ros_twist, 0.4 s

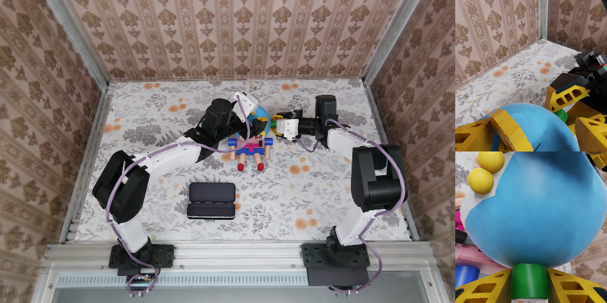R 407 -133 155, 36 86 -37, 71 0 70, 24. L 396 -67 231, 61 -73 -30, -77 -64 0, 60. Camera -154 6 958, 49 2 -87, 0 -100 -3

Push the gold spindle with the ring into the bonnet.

right_twist: {linear: {x: 0.000, y: 0.000, z: 0.000}, angular: {x: 0.00, y: 0.01, z: 0.00}}
right_gripper: {position: 0.000}
left_twist: {linear: {x: -0.001, y: 0.000, z: -0.004}, angular: {x: 0.01, y: 0.01, z: 0.70}}
left_gripper: {position: 0.060}
